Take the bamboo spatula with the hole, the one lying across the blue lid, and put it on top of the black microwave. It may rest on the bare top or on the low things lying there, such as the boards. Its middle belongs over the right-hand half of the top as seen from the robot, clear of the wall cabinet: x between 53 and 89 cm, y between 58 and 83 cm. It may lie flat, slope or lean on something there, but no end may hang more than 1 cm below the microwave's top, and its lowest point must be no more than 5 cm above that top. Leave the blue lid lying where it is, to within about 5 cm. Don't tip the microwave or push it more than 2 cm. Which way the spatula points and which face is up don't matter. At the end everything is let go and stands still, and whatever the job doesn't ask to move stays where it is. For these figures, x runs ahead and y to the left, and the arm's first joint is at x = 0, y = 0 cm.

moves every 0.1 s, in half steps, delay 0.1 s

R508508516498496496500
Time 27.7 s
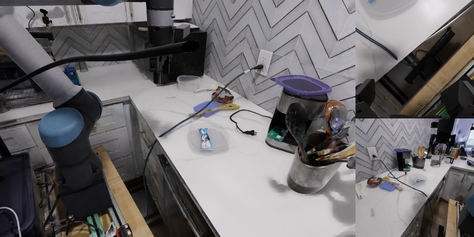C534 R486562400499600499475499403085

R515516530499492494500
R527530558498484487495
R533540573497480486495
R542554595496474479491
R546562604495470478495
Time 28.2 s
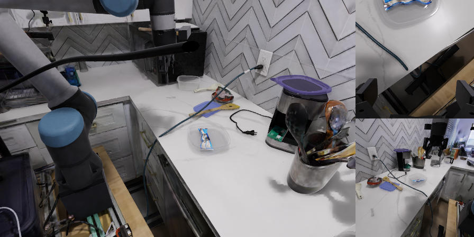C534 R492566410508600498484499401080

R549570610494468476491
R549572610494468479495
R547578606495468478491
R546582604495468478495
R544590599494468476491
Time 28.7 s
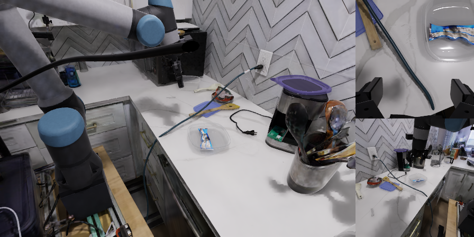C534 R504581435527596499508497400068

R542594595493470477495
R536604585493468477491
R532612580495468478495
R523612558494470480495
R516606544495474482500
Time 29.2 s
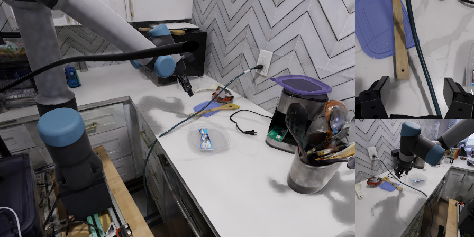C534 R514602455545589504531489405056

R506586520495484487500
R499572512496490493500
R494540501
R493520499
R495506498
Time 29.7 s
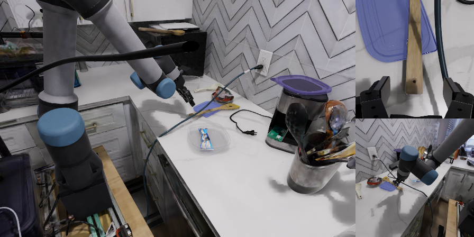C534 R516617459552585507539484409055

R495506498
R495504498
R495504498
R497502499
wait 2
R505514502500500500483
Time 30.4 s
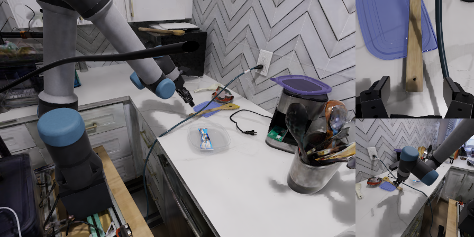C534 R515617459551586507539484409055

R512528505500500500483
R522548507500500500485
R526556507
R528558506
R525554505
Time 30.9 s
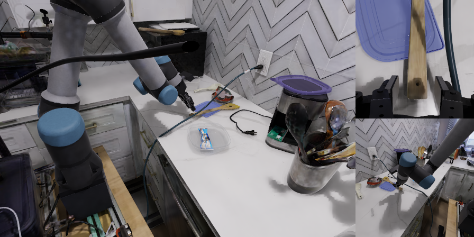C534 R518626460551586507540484410038

R521540503
R516530501
R511514499
R506508499
R506502499
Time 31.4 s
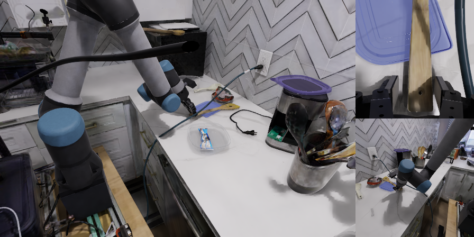C534 R521633461551586507540484410038

R504502500
R504500500502500499462
R504500498502500499462
R504500498500500500464
R502502499500500500476
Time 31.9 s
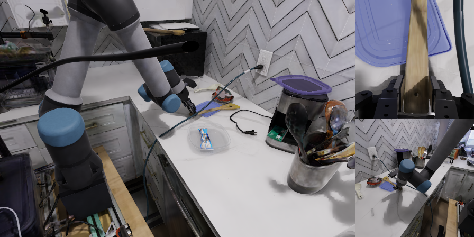C534 R522633461552585508540484410025

R500502500500500500475
R500502500500500500475
R499500498
hold
hold
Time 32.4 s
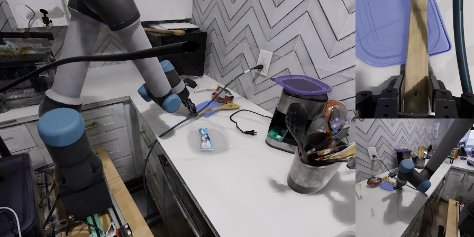C534 R522633461552585507539484410025

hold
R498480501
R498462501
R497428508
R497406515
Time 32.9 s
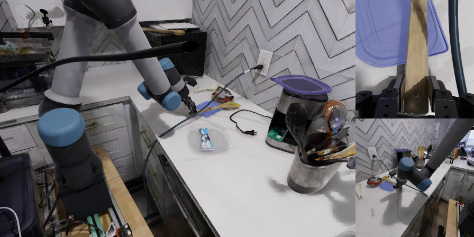C534 R521630461551586507540484410025

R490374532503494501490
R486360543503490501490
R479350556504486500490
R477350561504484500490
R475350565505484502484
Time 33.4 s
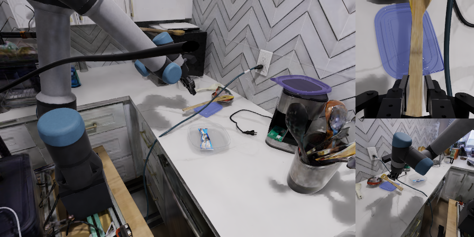C534 R518603468549586511545485412012

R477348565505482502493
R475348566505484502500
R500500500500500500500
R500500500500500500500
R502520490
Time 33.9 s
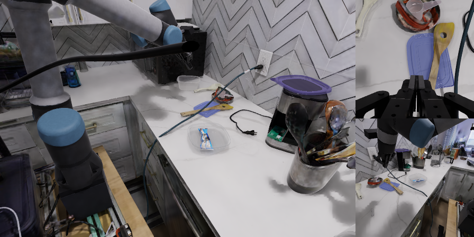C534 R515582477546587516552488416001

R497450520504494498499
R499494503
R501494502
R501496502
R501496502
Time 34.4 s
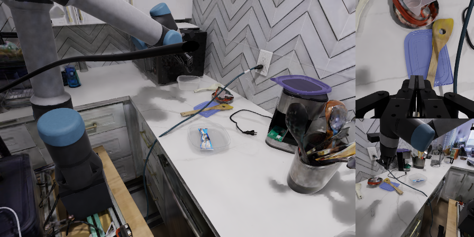C534 R515581478546587517553488416001

R493508490502504499514
R485522476503506501507
R473548455505512502521
R467562445508514503510
R461588437510520502530
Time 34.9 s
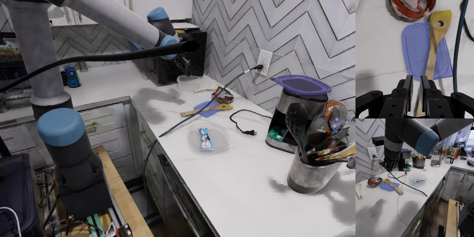C534 R511586473546587517549490414016

R463602436511522503518
R471610447511522503530
R480606461511520503518
R490584480507514501514
R494568488505510502500
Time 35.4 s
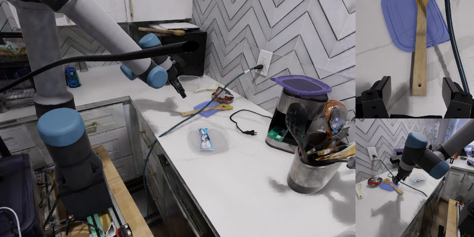C534 R505608462547586517536499407054

R497536495
R498518496
hold
hold
R513514503498500501495
R526526507498500501495
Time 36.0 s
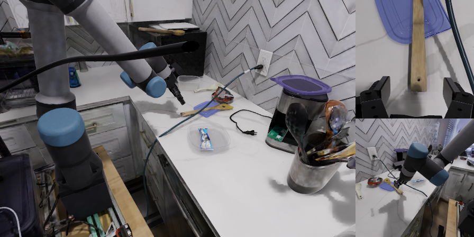C534 R504614461547586517533500406055

R541544510498500501491
R548552511
R549560513
R547562512500502500500
R537558510
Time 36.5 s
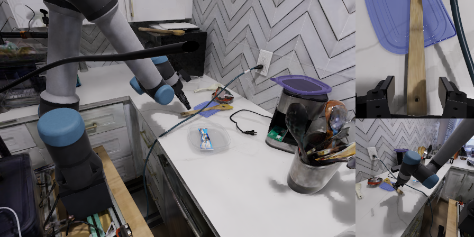C534 R513624463547587516533500406046

R529552508
R519538506
R513530504
R507514501
R504508500
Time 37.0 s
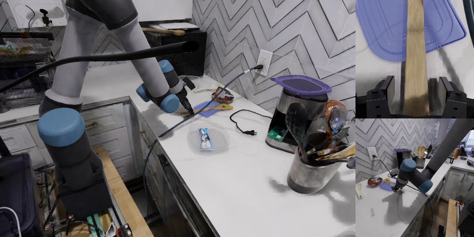C534 R518634465547587516532500405046

R504502498499500498492
R502502499499500498492
R502502499500500500460
R500502500500500500462
R500502500500500500464
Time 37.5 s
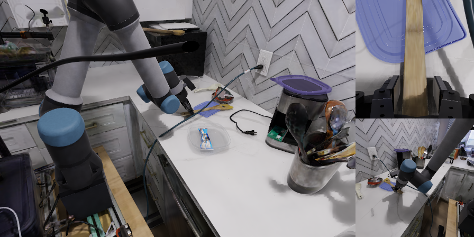C534 R518634465547587516532500405029

R500500500500500500477
R500500500500500500477
R500500500500500500477
hold
hold
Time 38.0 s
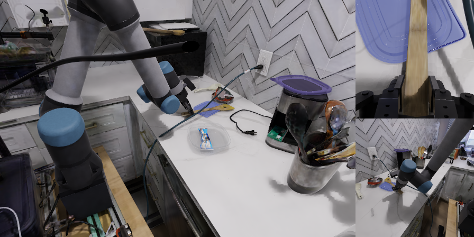C534 R518634465548587516532499405023

hold
R495494494
R486488487
R476472483
R469460484
R470444498
R471438508
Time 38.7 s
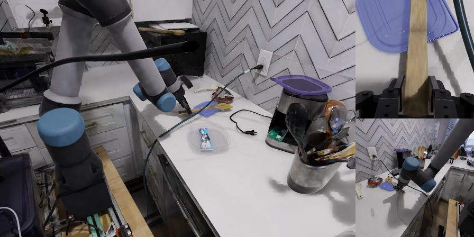C534 R513629462547587515532499405023

R478442518
R484450517
R493470513
R498482505
R501494502
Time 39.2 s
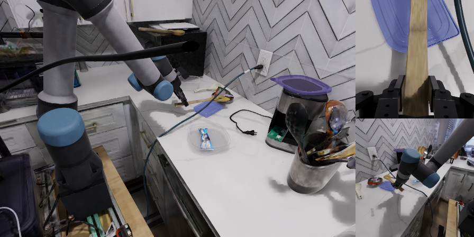C534 R510620465547587515532499405023

R501494502
R501494502
R501494502
R501496502
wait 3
R498482510
R494464519500496500490
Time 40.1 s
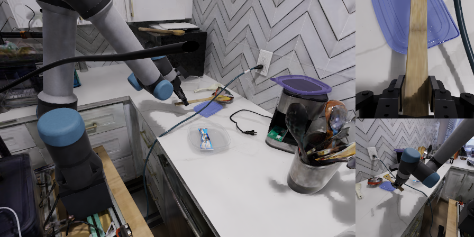C534 R510619465547587516532499405023

R490436532500492500490
R483422538500488500490
R479396551500486500490
R476382559500484500490
R474368567500482500490
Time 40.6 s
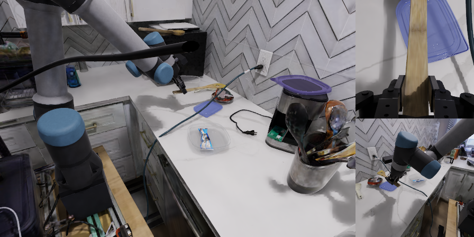C534 R506600474546587519540499408023

R474368567500480500490
R472366568500480500490
R473366566500480500490
R471368571500482500490
R471370575500480500490
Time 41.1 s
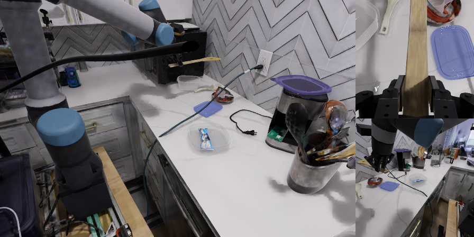C534 R501573488543587525552499415023

R470378587500480500490
R471384593500480500490
R471400607501480502490
R471410616501480502490
R473430628498480501490
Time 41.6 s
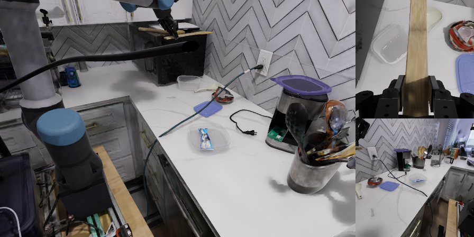C534 R495546508539587532564500423023

R473444637498482501490
R477466644498482501490
R477480649500480500490
R479500652498480501490
R480510654498480501490
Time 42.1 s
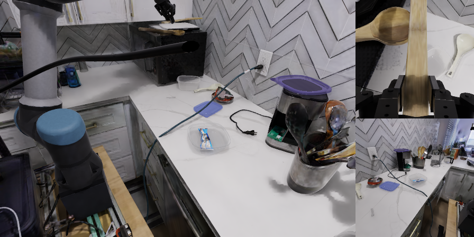C534 R489534540534586537575499434023

R482526650498482501490
R484532645500482500490
R488536625498486501490
R489534611498488501490
R493530582498494501490
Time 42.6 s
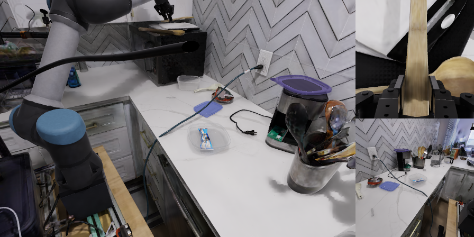C534 R485537571529586541583499444023

R493528566
R497520533
R499516516
R501512502
R501508502
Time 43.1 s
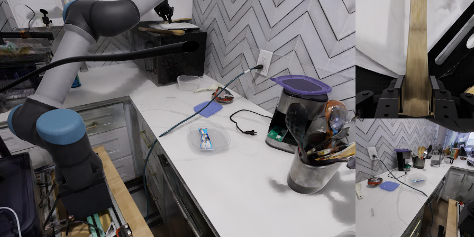C534 R484540581528587542584499445023

R501510502
R501510502
R501508502
R501506502
R501504502
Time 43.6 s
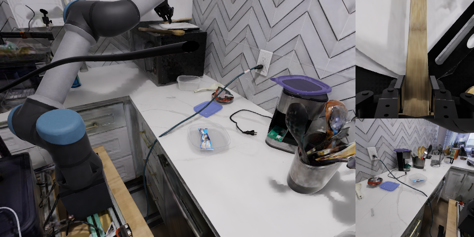C534 R484540581528587541584499445023

hold
hold
hold
R505508509
R509516518499500503490
R512528523
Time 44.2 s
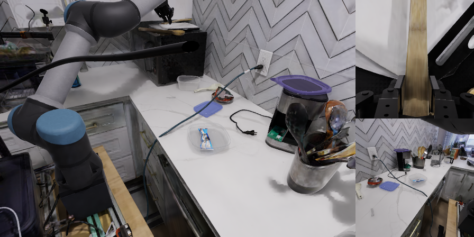C534 R485541582527587541584499446023

R511532521497500504490
R509530513
R507522510
R505512502
R504502500
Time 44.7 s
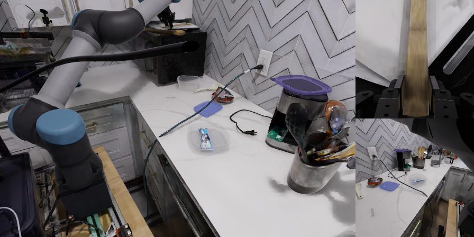C534 R486547586526588540584500446023

hold
hold
hold
hold
R502498499498500501521
R502498499498500501521
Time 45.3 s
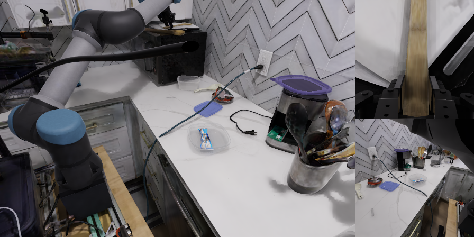C534 R486548586526588540584500446023

R502498499500500500521
R502500499500500500513
R495478489
R488458477
R477442451500500500516
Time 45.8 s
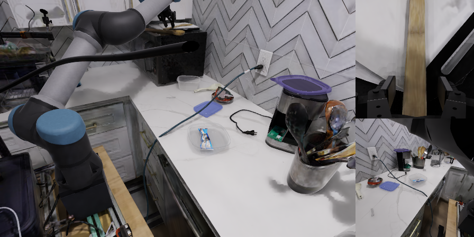C534 R486546585526588540584500446044

R470428432500500500516
R466428412502500499530
R467436405502500499518
R472452415502500499523
R476462431502500499511
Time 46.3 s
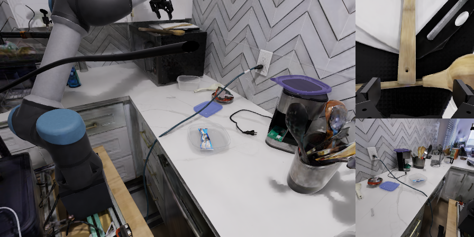C534 R480534568526588539584500445075

R488482463500500500508
R494490483
R500494500
hold
hold
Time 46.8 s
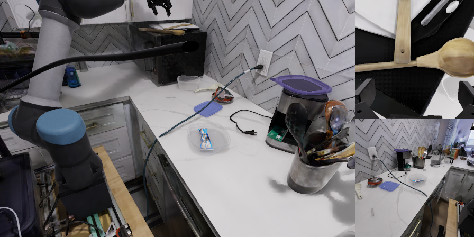C534 R478530562526588539584500445085

hold
hold
hold
hold
hold
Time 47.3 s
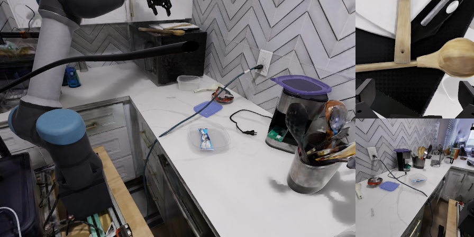C534 R478530562526588539584500445085

hold
hold
hold
hold
hold
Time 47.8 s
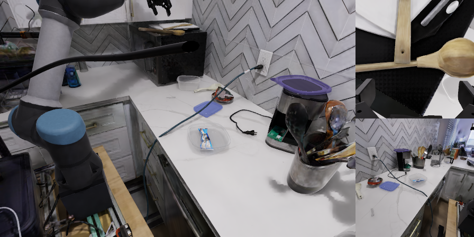C534 R478530562526588539584500445085

done
